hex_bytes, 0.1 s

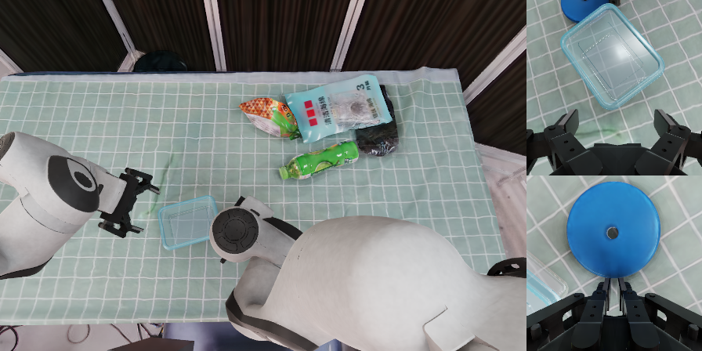R -45 814 137, -4 99 10, 83 9 -55, 10. L -257 751 206, 39 92 -2, -34 12 -93, 85. Camera 842, 2 93 37, 100 -2 0

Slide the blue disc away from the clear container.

7FF8017E4800800800E26800800800800800800000
